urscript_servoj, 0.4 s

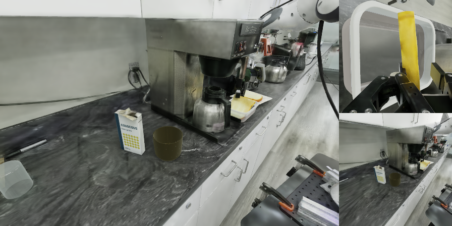R joints -27 39 7 -87 22 86 -48, 533 -89 88, -41 61 -68, -17 68 71, 42. Camera 53 634 438, 75 -46 -48, -53 -85 -1
servoj([-0.4749, 0.6876, 0.1169, -1.5174, 0.3807, 1.4982, -0.8316])
rq_move(133)

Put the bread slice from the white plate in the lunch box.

servoj([-0.4322, 0.6136, 0.0907, -1.6155, 0.3185, 1.6395, -0.7948])
rq_move(134)
